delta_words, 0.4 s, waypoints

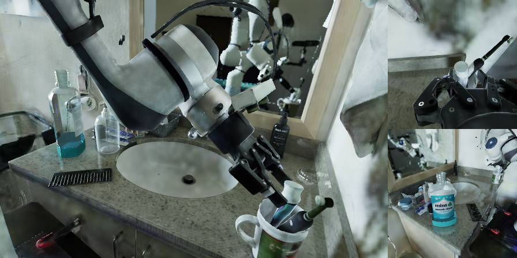R 180 241 322, 71 57 -41, -50 0 -87, 62. Camera 397, 3 39 92, 100 -9 0

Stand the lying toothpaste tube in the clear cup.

R left 4 up 6 away 2 tipaway 0 close 1
